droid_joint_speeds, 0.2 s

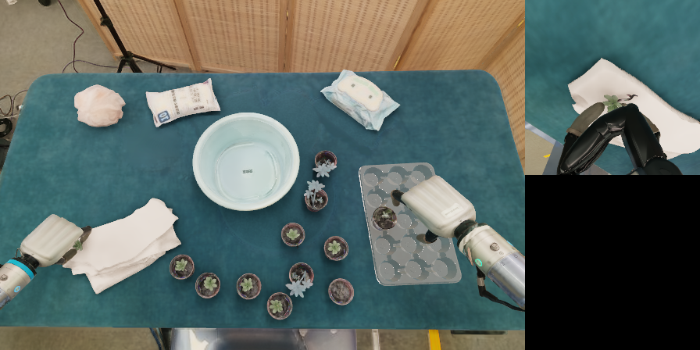R joints 25 -47 18 -110 -76 35 -22, 367 -316 177, -11 23 -97, 90 44 0, 67, tips -22 86 128, -36 141 144, -29 81 87, -42 78 75, -55 82 61. L joints -20 -80 -16 -44 130 49 -23, 386 424 36, -14 -22 -97, 83 -56 0, 20, tips 27 94 112, 48 115 132, 46 76 89, 53 76 66, 69 76 56. Camera 209 -26 859, 37 0 -93, -6 -100 -2

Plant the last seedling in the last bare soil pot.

[0.00, 0.00, 0.00, 0.00, 0.00, 0.00, 0.00, 0.28, 0.000, 0.000, 0.000, 0.000, 0.000, 0.000, 0.000, 0.000, 0.000, 0.000, 0.000, 0.000, 0.000, 0.000, 0.000, 0.06, 0.49, -0.10, -0.77, -0.12, -0.25, 0.18, 0.81, 0.000, 0.000, 0.000, 0.000, 0.000, 0.000, 0.000, 0.000, 0.000, 0.000, 0.000, 0.000, 0.000, 0.000, 0.000]
